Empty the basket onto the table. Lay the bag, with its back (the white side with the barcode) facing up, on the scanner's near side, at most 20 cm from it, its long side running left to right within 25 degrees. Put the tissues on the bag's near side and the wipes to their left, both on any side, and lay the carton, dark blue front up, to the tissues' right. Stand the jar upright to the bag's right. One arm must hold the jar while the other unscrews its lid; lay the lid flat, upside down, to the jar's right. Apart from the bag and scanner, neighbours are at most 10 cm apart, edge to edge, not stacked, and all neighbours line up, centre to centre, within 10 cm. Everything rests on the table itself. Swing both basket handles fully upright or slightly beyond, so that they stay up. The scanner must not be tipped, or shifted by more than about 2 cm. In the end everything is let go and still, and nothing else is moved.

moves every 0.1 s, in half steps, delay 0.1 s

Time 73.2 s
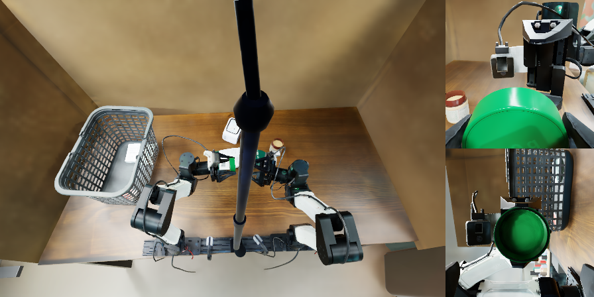C558 R521691344403500526500600498101 L507690348600497507507499400066

hold
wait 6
R471498506
R440500515
R424502529
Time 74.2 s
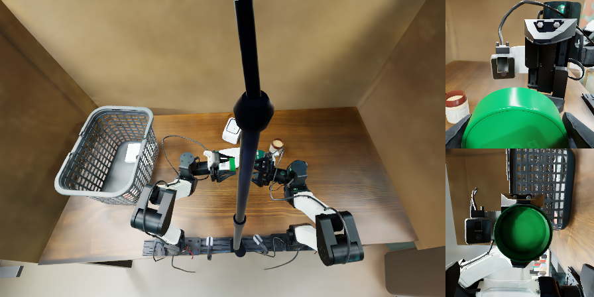C558 R518691342403500524500600499101 L507690348600497507507499400066

R426498545500508498500
R441488550504510499500
R453484547506512501500
R474488539506510501500
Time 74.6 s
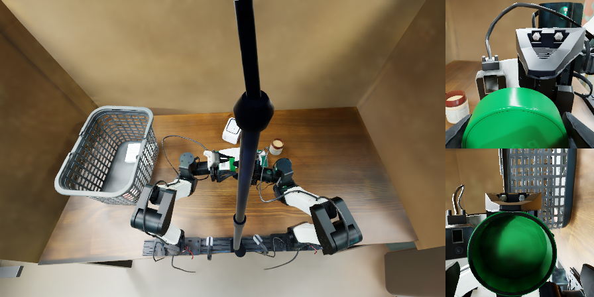C558 R506693344402502522501600497101 L507690348600497507507499400066

R488488529504508501500
R495486526504506501494
R495486522504504501494
R494486520504502501488
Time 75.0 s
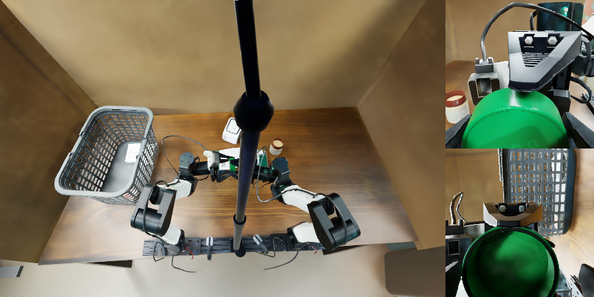C558 R504693346403502525501600497098 L507690348600497507507499400066

R494486518504502501488
R497490513504502501488
R497496507502500500488
R499498504502500500488
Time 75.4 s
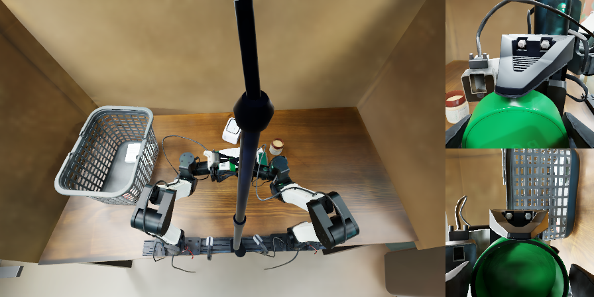C558 R504691348403501526501600498079 L507690348600497507507499400066

R498500502500500500488
R500502500500500500488
R500500500500500500488
R500500500500500500488
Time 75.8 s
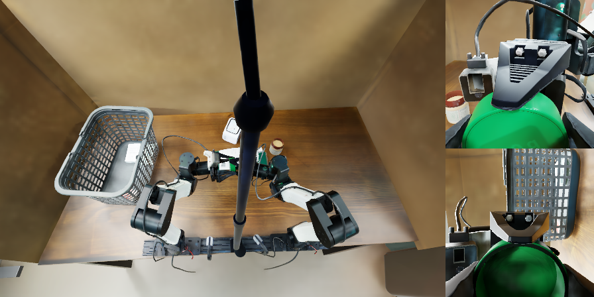C558 R503691349403501526501600499067 L507690348600497507507499400066

R500500500500500500494
R500500500500500500494 L500502500498500500529
R500500500500500500494 L500502500498500500529
R500500500500500500504 L500502500498500500522
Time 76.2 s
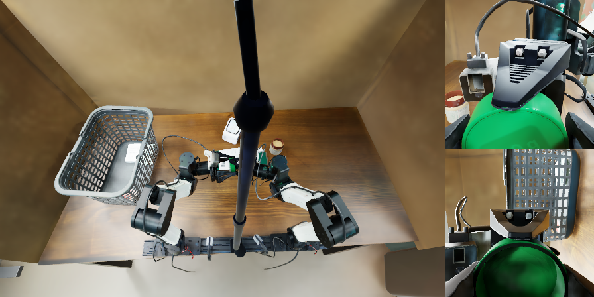C558 R503691349403501526501600499066 L507690348600497507507499400082

hold
hold
hold
R541500489 L460502496
R581500478 L420504491
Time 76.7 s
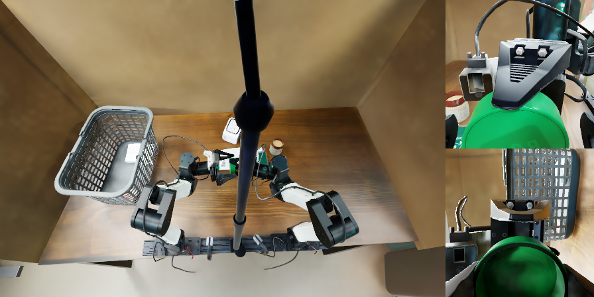C558 R504691349404501526501600499066 L507690348600497507507499400094

R618520515497520488500 L386484521498490502500
R631546547495534477500 L377466548495484503500
R630558580500544463500 L388440576497474505500
R627546601510548453500 L400418594505468505500
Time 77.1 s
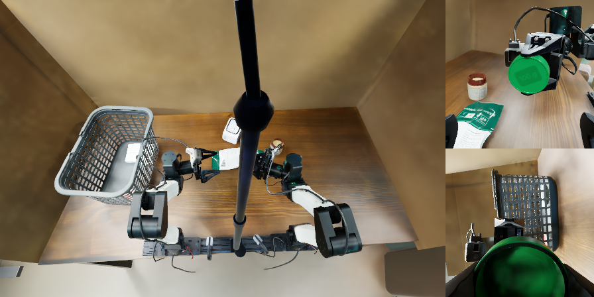C558 R522697355410512541508599488066 L487690354598499519519487403094

R632532616519546436500 L408408596515464511500
R646542622514548425500 L409412598513458513500
R660550614509540412500 L405416597513452520500
R671550606503532403500 L396418597510450525500
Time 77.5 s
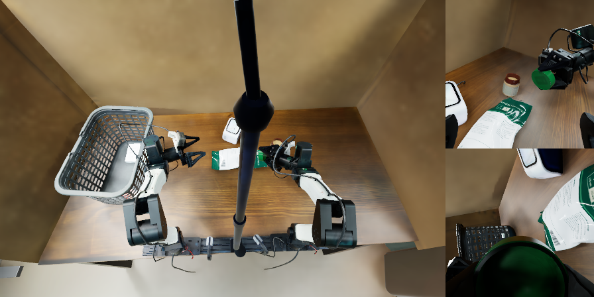C558 R543705372430539560533592478066 L471679369592505538538478410094

R682550593495518395500 L387422590507448531500
R692550581488508390500 L378428588506448536500
R699556567479492386500 L367450583498448537500
R702562554468478384500 L357466577490448537500
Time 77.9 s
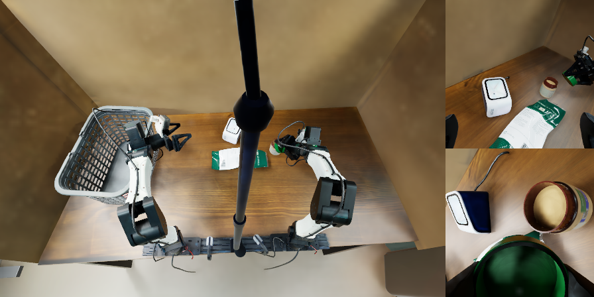C558 R569714387464573558570563465066 L454668380578518560562477425094

R682590538460462394500 L350480564479448533500
R661614524456452403500 L347488556472450531500
R608622505467464434500 L342496545470452529494
R564614492479478462500 L338504536470454529494
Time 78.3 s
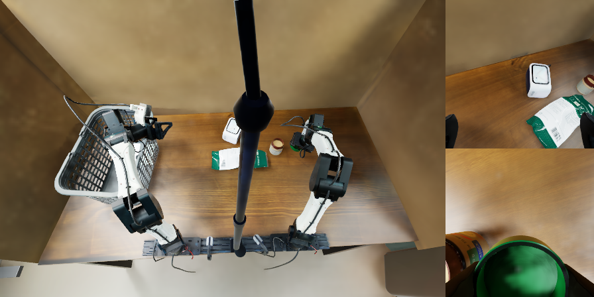C558 R593729395497592538595514473066 L432664387557539572582472450092

R536582488490490482500 L337514522470456529495
R521578475490498492500 L337520513470458529500
R514562470489500498500 L342536500470462529500
R509546467488502501500 L348548490470466529500
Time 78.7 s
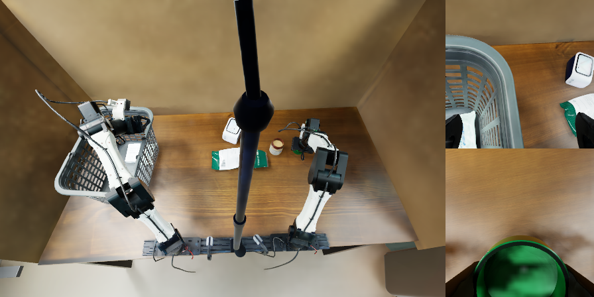C558 R598740397506593536598501481066 L407666388535559573593472478086

R508530472490504502522 L365574474469474527500
R509526474492504502522 L382592467469482527500
R509526474493504504512 L402610456469490525494
R509526474493504504500 L417628451467496519494
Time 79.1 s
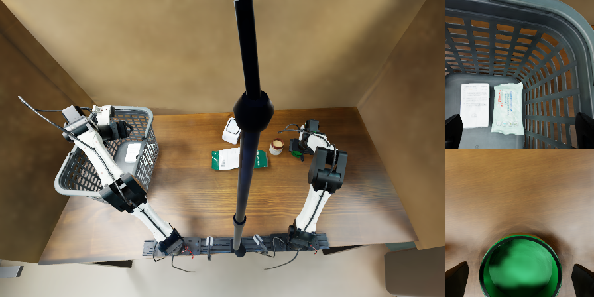C558 R598742396507593535598500482087 L387676383517573566598481496085

R508520480495504503500 L428642450467500519500
R504512489 L434638453471502519500
R499508494 L450642466475504518500
R500504498 L458640478479504517500
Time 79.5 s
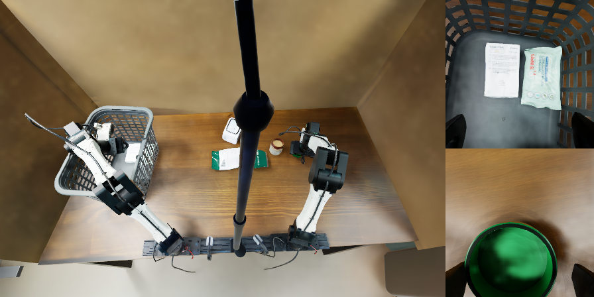C558 R600744394507594533598500480087 L376698376510584554599487502081

R500504498 L477630505484504512500
L490620527489504506500
L497588525492504502500
L507560513491504498500
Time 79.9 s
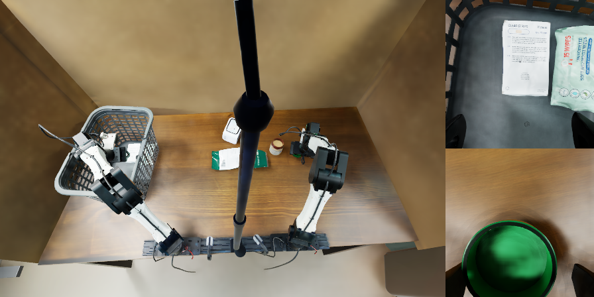C558 R600745393506594532598500480087 L371715376504586550600494502081

L508530510494504499500
L507520513
L507520513
L507520513
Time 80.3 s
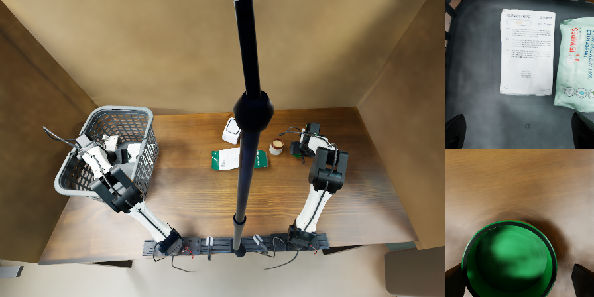C558 R600745393506594532598500480087 L371719376505587548600493502081

L506518511
L501512506
L498504502
hold
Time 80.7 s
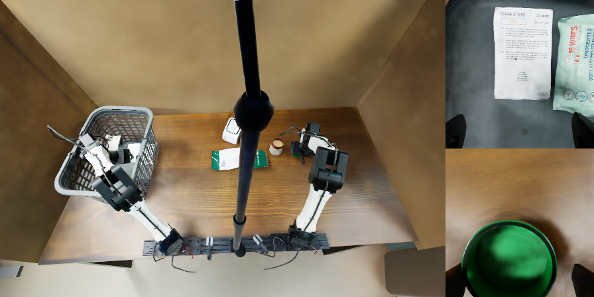C558 R600745393506594532598500480087 L372721377506588547600493501081

L498498502
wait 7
L497508515502504500500
L496518528500508500500
L498540537502508500500
L503554542
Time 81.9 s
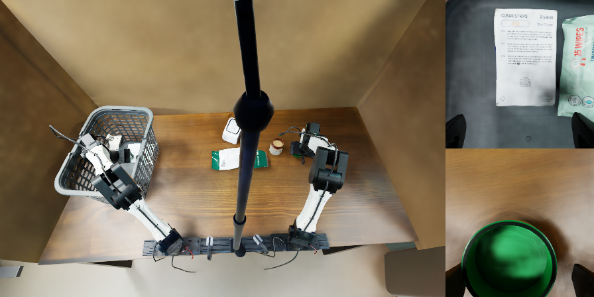C558 R600745393506594532598500480087 L372725379506588546600493499081

L507556539
L511560532
L511552522
L509544514497496495500
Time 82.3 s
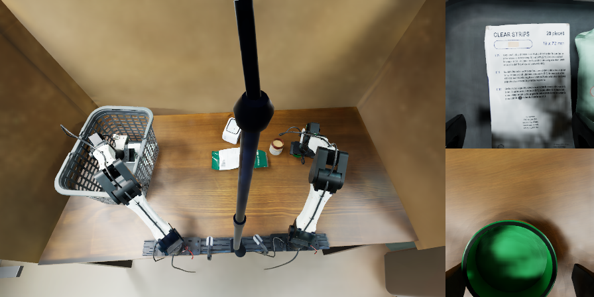C558 R600745393506594532598500480087 L372734387506587548600496495081

L507530505497494495500
L506528499495494495500
L505528493494496493495
L504526491492496493495
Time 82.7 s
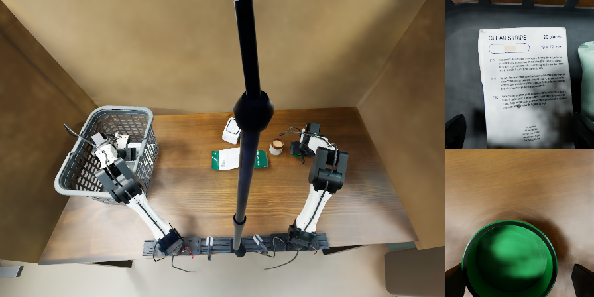C558 R600745393506594532598500480087 L372736389506587549600496495080

L502518491495496495490
L501508494497496497490
L501502494498496498490
L501502494498496498490
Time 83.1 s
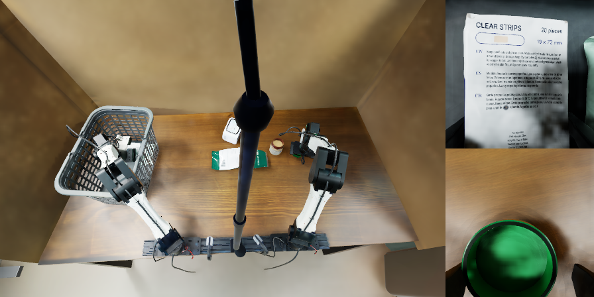C558 R600745393506594532598500480087 L373738389507588547600494496067

L501502496500498498490
L501502496500498498490
L501502496500498498495
L501502496500500498495
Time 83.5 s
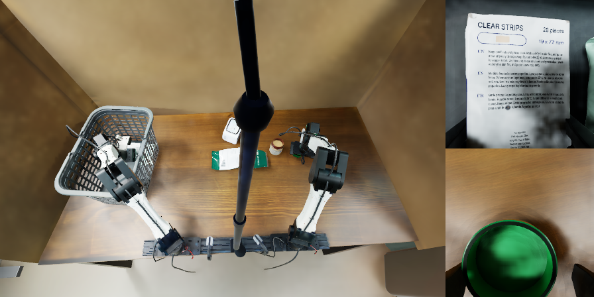C558 R600745393506594532598500480087 L373738389507588547600494497064

L501502496500500500495
L501500496500500500505
L501502496
L501500496
L501500496
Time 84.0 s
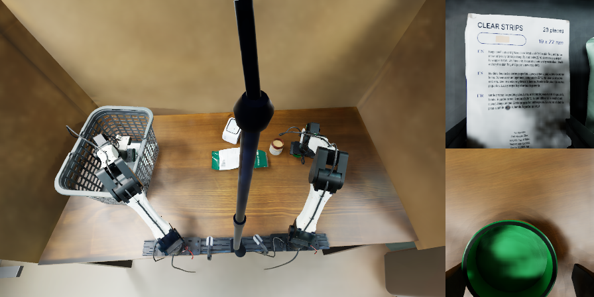C558 R600745393506594532598500480087 L373738389507588547600494497064

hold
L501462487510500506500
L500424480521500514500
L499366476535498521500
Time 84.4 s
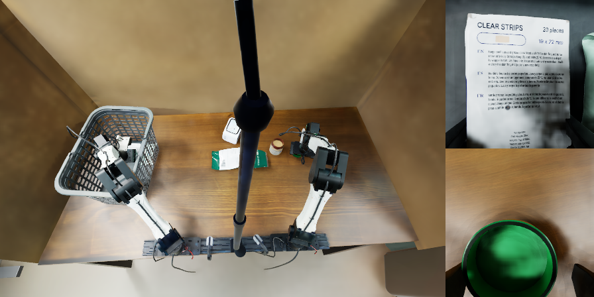C558 R600745393506594532598500480087 L374738387506587548600495497064

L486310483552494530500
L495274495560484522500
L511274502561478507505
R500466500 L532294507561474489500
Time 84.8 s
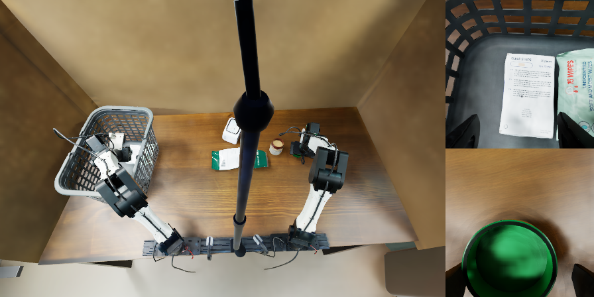C558 R600745393506594532598500480087 L374713383492574567600508503058

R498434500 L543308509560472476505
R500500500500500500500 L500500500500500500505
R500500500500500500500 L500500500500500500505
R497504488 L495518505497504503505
